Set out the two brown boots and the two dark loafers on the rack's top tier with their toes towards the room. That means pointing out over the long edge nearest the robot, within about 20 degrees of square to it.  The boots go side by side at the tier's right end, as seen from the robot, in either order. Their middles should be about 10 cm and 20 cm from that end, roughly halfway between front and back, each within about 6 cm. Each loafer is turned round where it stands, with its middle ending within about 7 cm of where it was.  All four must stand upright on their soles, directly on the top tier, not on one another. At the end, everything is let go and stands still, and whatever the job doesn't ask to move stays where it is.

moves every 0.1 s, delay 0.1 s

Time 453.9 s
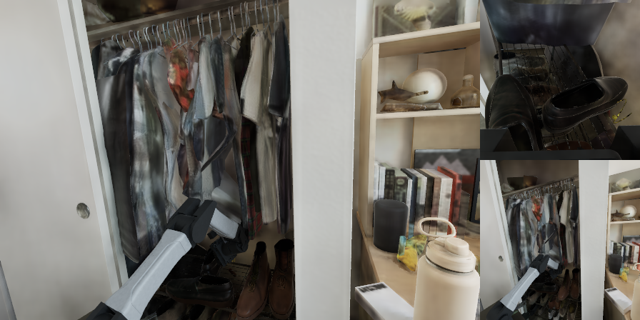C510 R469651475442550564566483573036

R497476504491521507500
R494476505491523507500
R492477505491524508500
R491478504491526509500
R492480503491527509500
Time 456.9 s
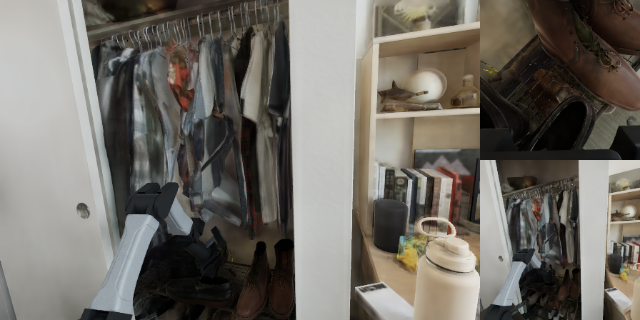C510 R461654460550579535536518409036

R498474519512528500500
R496479516510527500500
R495484514509526501500
R495489514509525501500
R494492512508524500500
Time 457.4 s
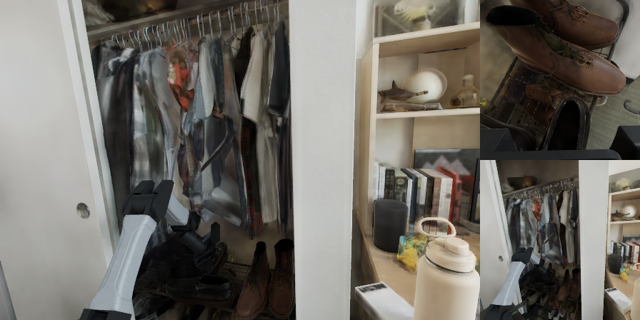C510 R461649460559578517501521402036

R494499513508522500500
R494503516509522499500
R496507516509515499500
R497508516508509499500
R498505514506504500500
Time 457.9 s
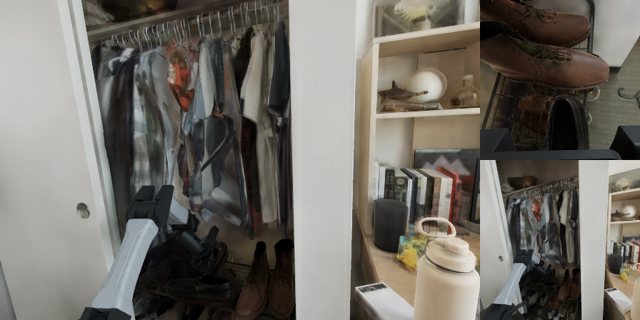C510 R461653460563578505478524405036

R498503515506502500500
R498501516505501500500
R498502515504500500500
R498503513504500500500
R498503512504500500500
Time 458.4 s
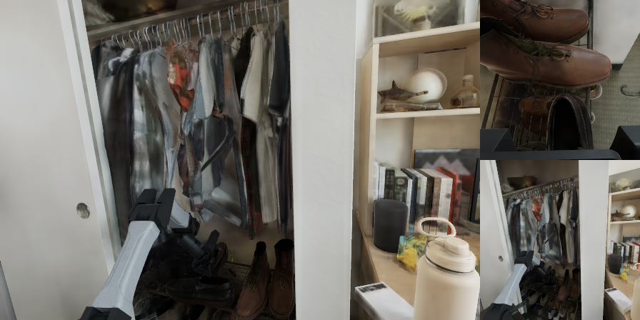C510 R461656462563578506477526406036

R498500511503500500500
R498498510
R498496510
R497495510503500500500
R497495510503500500500
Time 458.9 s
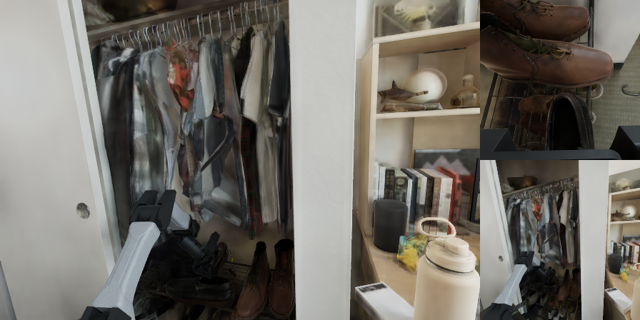C510 R461657462563578506477526406036

R497495510503500500500
R498496508
R497498505
R497500502
R497501500
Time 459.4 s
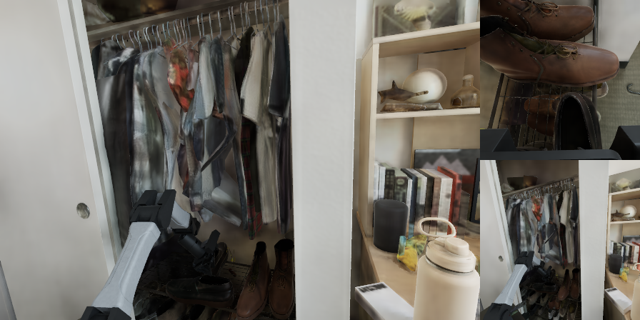C510 R461656465563577508476529407036

R497501499
R498500500
hold
hold
hold
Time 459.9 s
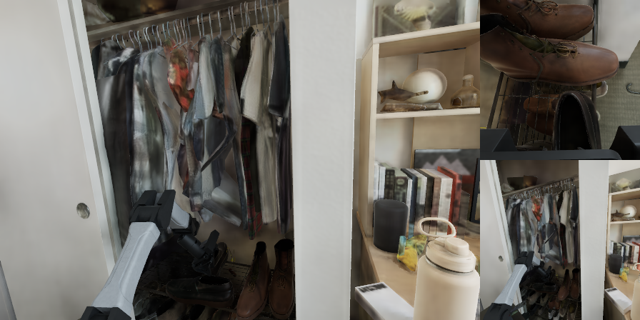C510 R461656465563577508477528407036

hold
R503511503
R506520505501500500500
R506520503
R507519501
R508515505
R508509507
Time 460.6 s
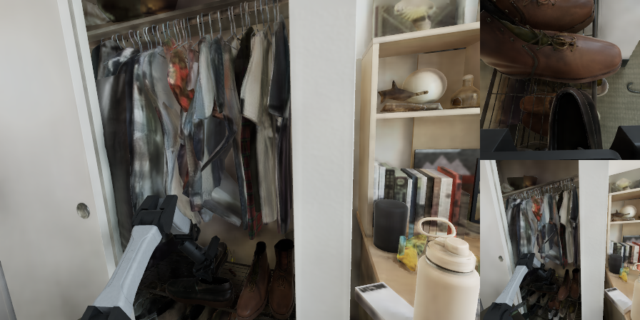C510 R461664466563577508477528407036

R508509506
R508509504
R509510504
R509507502
R509507502
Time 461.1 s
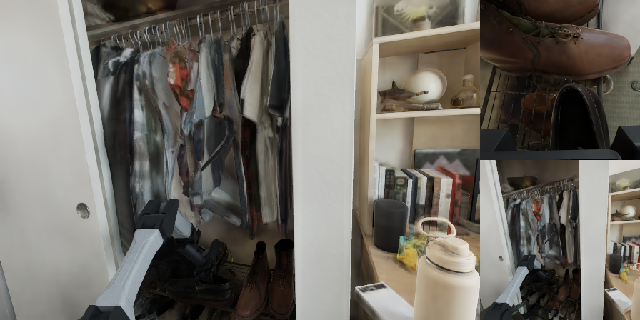C510 R461668467563577508477529407036

R510506503
R510507503
R511508502
R510507501
R509505500
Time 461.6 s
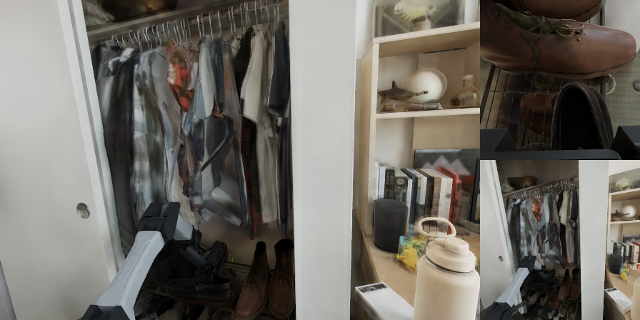C510 R462670469563577509477530407036

R508504499
R508504498
R508503498
R508503498
R507503498
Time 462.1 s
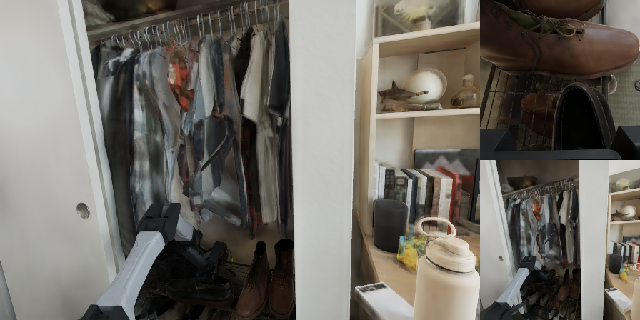C510 R463670469563577509477530407036

R504502498
R501502499
hold
hold
hold
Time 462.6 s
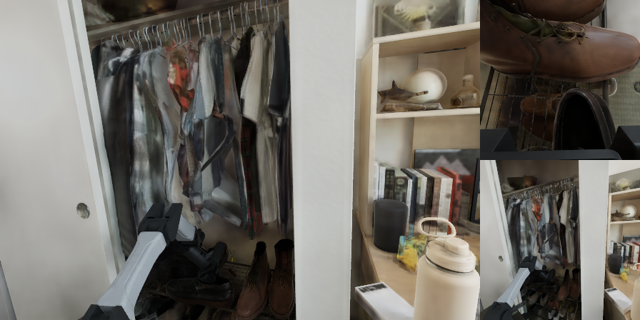C510 R464671469563577509477529407036

hold
R499501499500501500465
R499501499500501500465
R500499500500501500480
R498503494
R498502495
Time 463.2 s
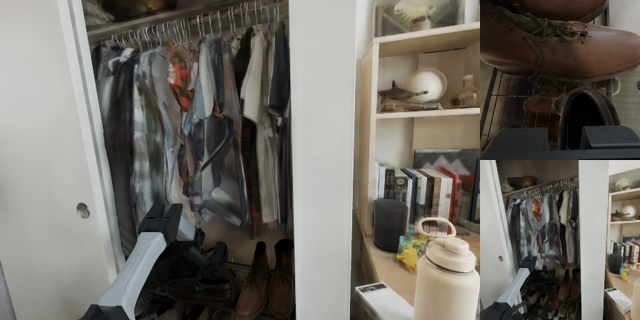C510 R464670470563577510477531408005

R499502496
R499502496
R499502497
R499502497
R499502497
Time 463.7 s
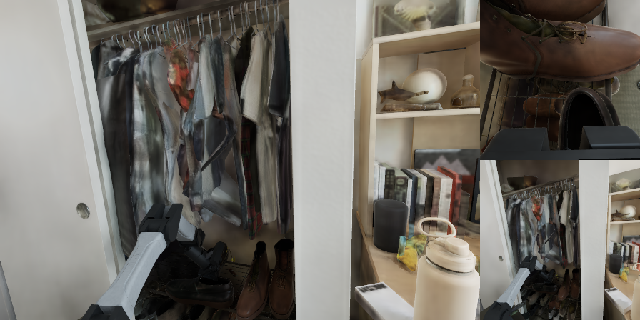C510 R464670470563577509476531408005

R499501498
R499501498
R500501498
R500501498
R500501498
R500501498
R500501498
R500501498
R500501498
R500501498
R500491500500499499496
R500481503501499499496
R500472503502498499496
R501463504502498499496
R501463510503492499496
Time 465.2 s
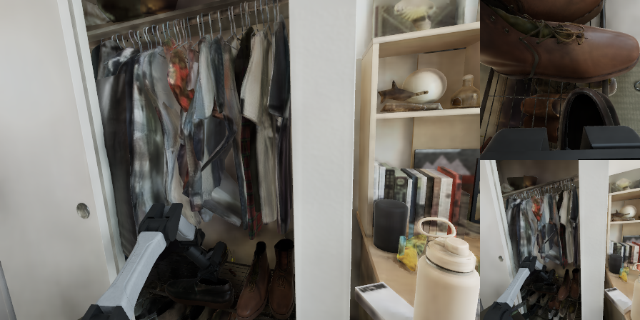C510 R464670468563577508476529407006

R502463521506486498495
R502466526506480498495
R501469526505477498495
R500470524504475499495
R500470524504474499495
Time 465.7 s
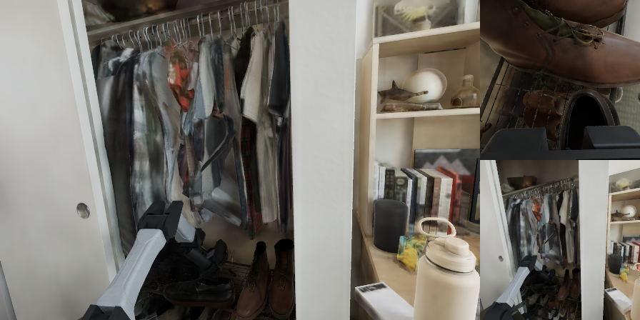C510 R465670470562576520497527404007

R500471523503472499494
R500473523504471499494
R502475521504470499494
R503476520503470499494
R506478520503470499494
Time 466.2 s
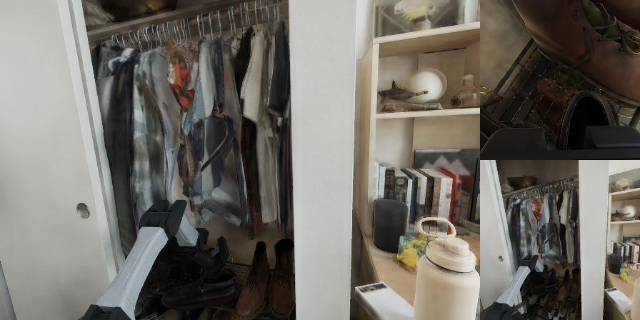C510 R465670473552576539529526408008

R509478520504470498493
R513478523505470498493
R517478525505471497493
R519477531506472497493
R521476538508472497493
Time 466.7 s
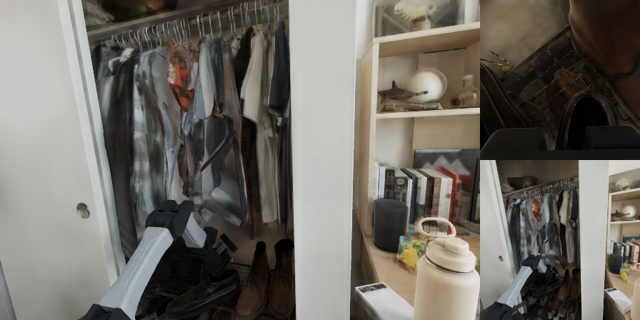C510 R468670477534578553561526425008

R522475540508473497493
R522474538509476497494
R520474534510481496494
R519473531510484496494
R518472530509486496494
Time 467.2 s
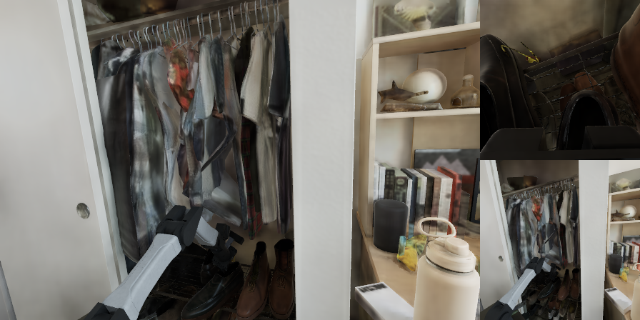C510 R471670484514578561580527447007

R520472529509488496494
R520472528510490496494
R519471525510495496494
R520470524510494496494
R521469525510493496494
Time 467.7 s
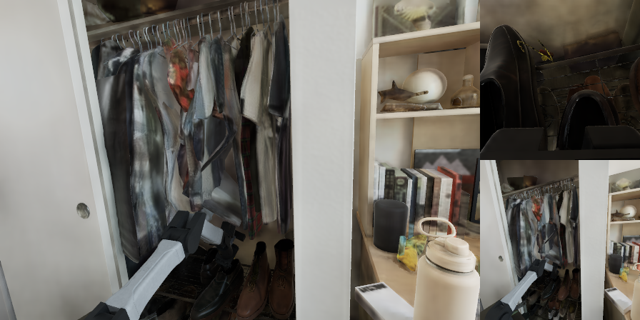C510 R472670487503578563587529460007

R523468526511491496494
R523468524511494495494
R521468523511497495494
R520469522510500495494
R520469521510501496494
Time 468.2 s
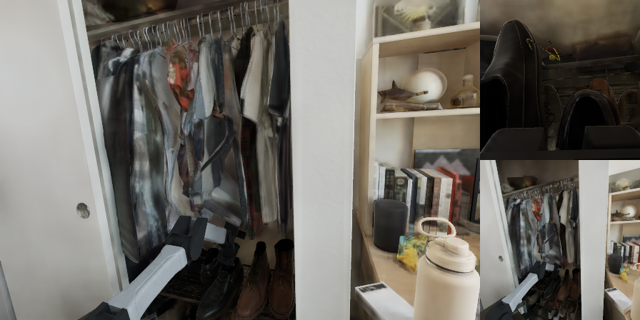C510 R472670489497578563590529469007

R520469521511502496494
R520469520511502495494
R519470519510503496494
R513474514507502497494
R507476512505502498494
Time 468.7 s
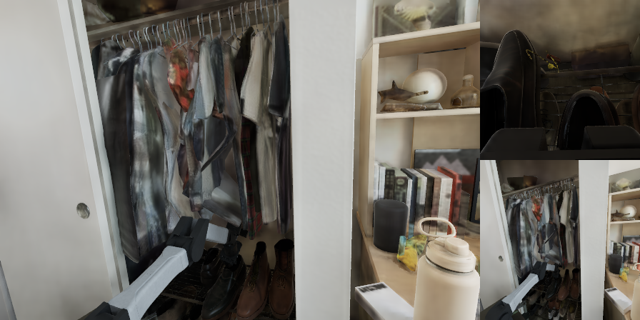C510 R477668491499574567591529469007

R502480511504501499495
R500482510503501499495
R500483509503501499495
R499487506
R497490504
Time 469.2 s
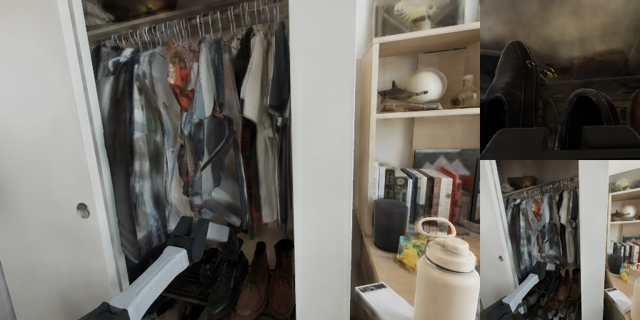C510 R478666493500573569591528470006

R498491503
R499491503
R499493502
R498498500
R498502499
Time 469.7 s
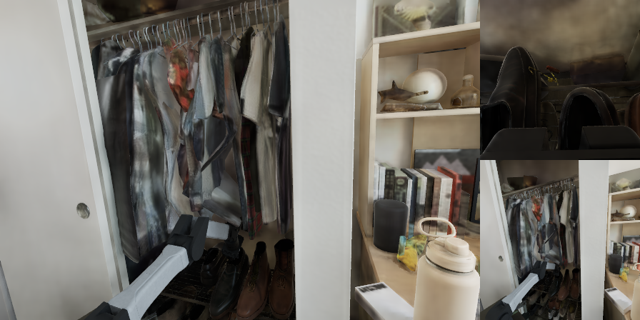C510 R479662494502572570591528469005

R498505497
R497505497
R497505497
R498505497
R498505497
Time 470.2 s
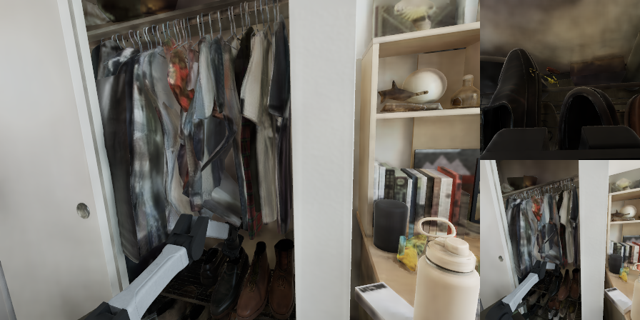C510 R479662494502571570591528469005

R498505498
R498505498
R498505498
R502482506505499499496
R505459515512499497496
R505450515514498497496
R504445514516498497496
R500461507513497499496
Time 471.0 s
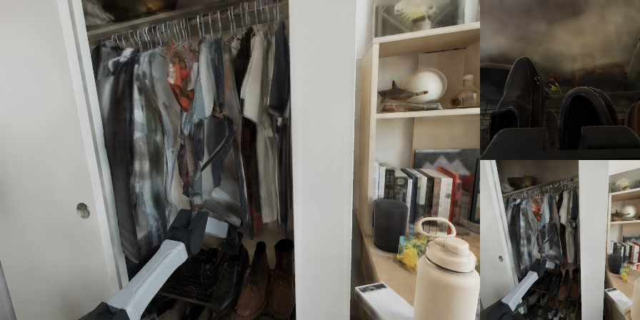C510 R480654497504563577592528472005

R495483498509496502497
R492510491504496504497
R492528486500497505497
R495533489497498505497
R498531494497499505497
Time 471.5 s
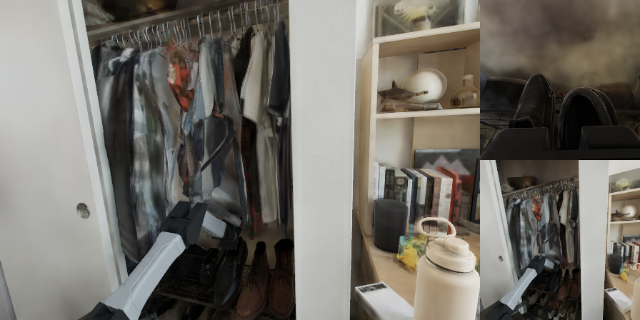C510 R478651496502556583593529478004

R502529501498501504497
R503533505498502504497
R504536507498503504497
R505536507498504504497
R503532504497503503497
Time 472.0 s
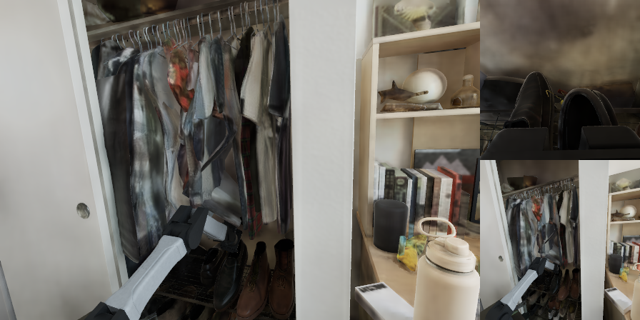C510 R479655499503556583592531476004

R503531503497503503497
R502530503498503503497
R503531504498503502497
R502528502498503502497
R502527501498503502497
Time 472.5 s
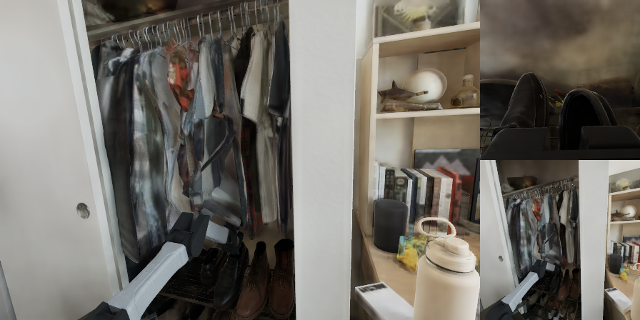C510 R480659501505557582591532472004

R502527501498503502497
R502528502498503502497
R501528503498503502497
R500526501
R498523500
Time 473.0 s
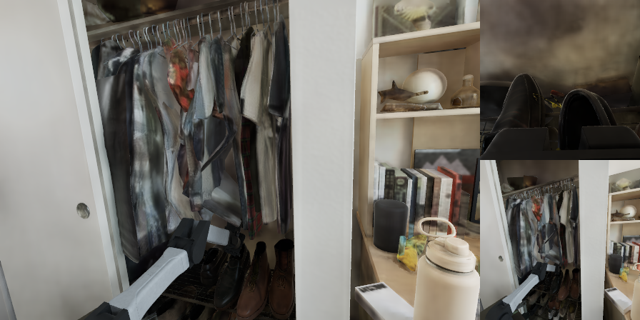C510 R482661502507558581589533469004

R497520499
R497520499
R497520499
R497520499
R496519497
R496516496
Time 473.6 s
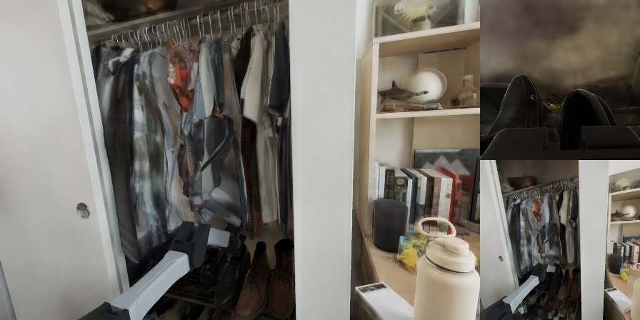C510 R482663503508557582589533469004

R496515496
R496513496
R496510496
R497507496
R497507496
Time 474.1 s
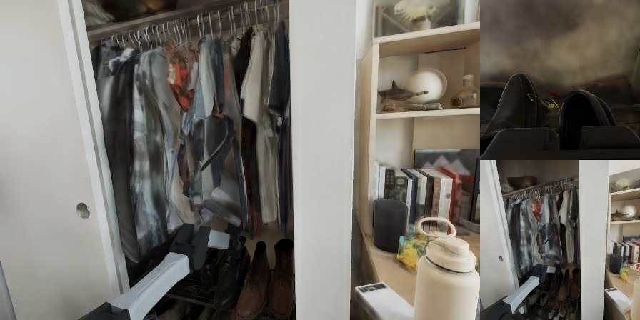C510 R482665503508557581589533468004

R497507496
R497507496
R497507496
R497507497
R497507496
R497507497
R497507497
R497507497
R497507497
R497506497
R498506497
R498506497
R498506497
R498506497
R498505497
R498505497
R498505498
R498504498
R498503498
R498504498
R498504498
R498504498
R498504498
R498503498
R498503498
R498503498
R498503498
R497502499499499501537
R495501499499499501537
R497491503501500500529
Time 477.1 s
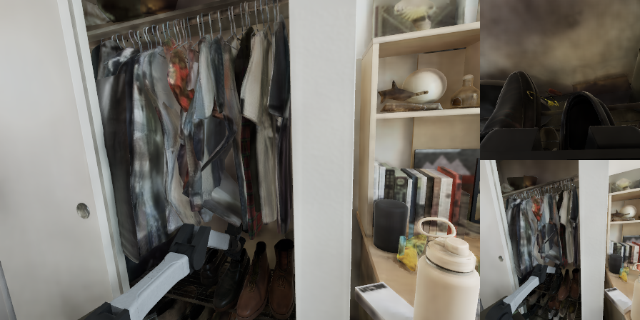C510 R480667502506559581589533469033

R503478508503501498508
R510462510505502498500
R512445516508501497500
R513434515508501497500
R515423515508500497500
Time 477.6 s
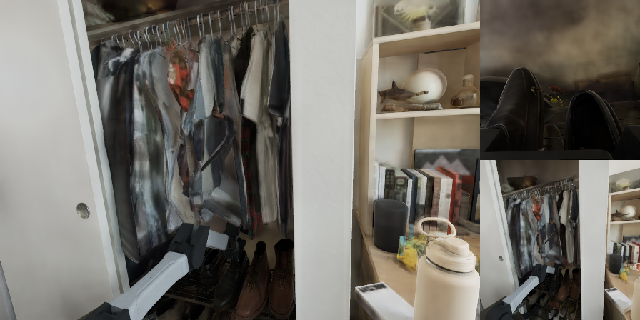C510 R479666502506559580589533469041

R516425517509500496500
R518427521511500495500
R518433520512501495500
R519436517510501495500
R519437515509500496500
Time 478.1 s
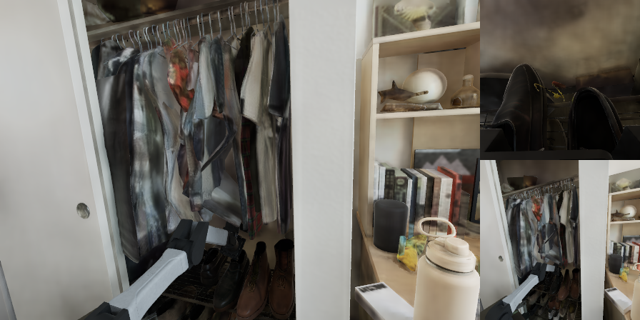C510 R478664500504562578589533469041

R520437513508500496500
R522434517510500495500
R522433519512500494500
R522433521513501494500
R522434521512501494500
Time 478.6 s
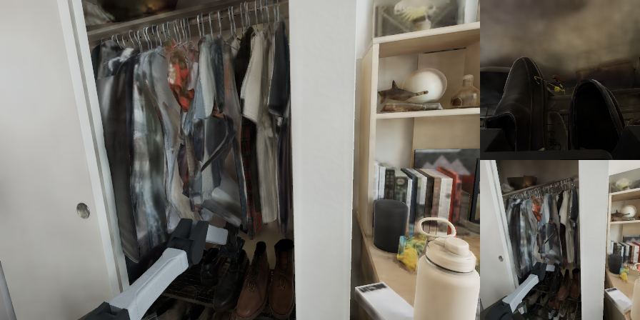C510 R477665498501565576589534469041

R523434521513501494500
R523434522513501494500
R522437518511501494500
R519447512508500496500
R513463507505500497500
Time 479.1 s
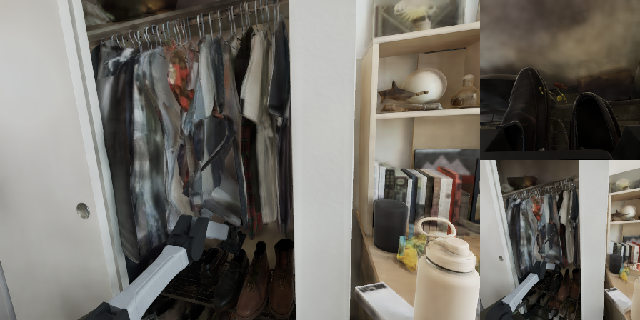C510 R480654501503561580590533471041

R507480504
R504490502
R503492502
R504490503
R504491503
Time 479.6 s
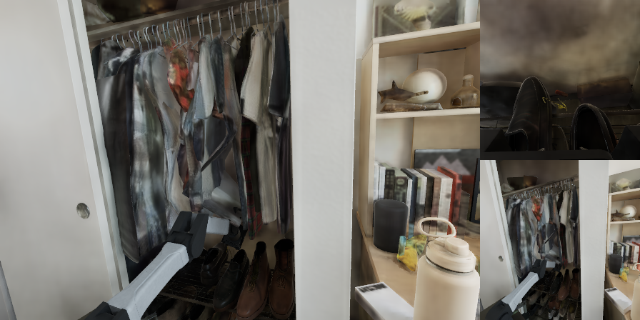C510 R481651502504560580590533471041

R504491503
R504491503
R503494502
R502496501
R501498500
hold
